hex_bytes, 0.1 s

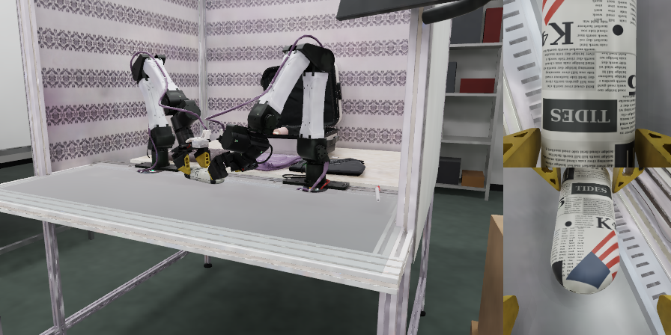R -81 266 1237, -56 58 59, 69 -7 72, 91. L -185 278 1337, 33 89 -31, -69 1 -72, 60. Camera 312, 0 20 98, 100 0 0

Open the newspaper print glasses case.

80080080080F8057FD0558008008008008008006A8
